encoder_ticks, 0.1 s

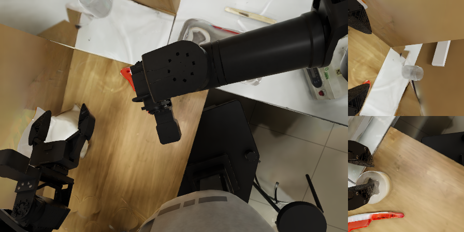R joints -68 -29 97 -106 29 -3 79, 325 -20 47, -1 0 -100, 9 100 0, 32. L joints 24 23 19 -158 62 73 32, 367 221 197, 79 -13 -60, -17 -99 -1, 92. Camera 281 -103 700, -6 15 -99, -35 -93 -12
1270,1717,3153,842,2374,2009,2943,32,2325,2315,2263,248,2756,2884,2410,92

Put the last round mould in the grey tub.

1273,1719,3156,848,2377,2006,2938,27,2325,2315,2263,248,2756,2884,2410,92
